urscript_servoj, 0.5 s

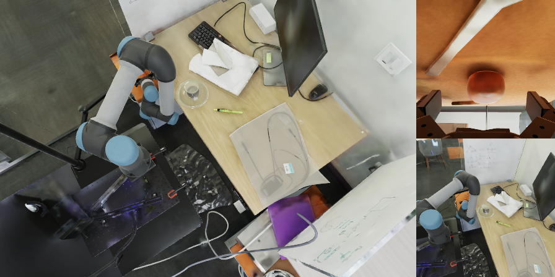R joints -151 -10 115 -240 -52 -212, 317 505 -127, 19 80 -56, -97 22 0, 85. Camera 104 -432 1309, 19 24 -95, 79 -61 0
servoj([-2.6276, -0.1774, 2.0123, -4.1869, -0.9155, -3.6945])
rq_move(1)

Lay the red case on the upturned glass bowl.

servoj([-2.6293, -0.1723, 2.0091, -4.1936, -0.9091, -3.6889])
rq_move(123)
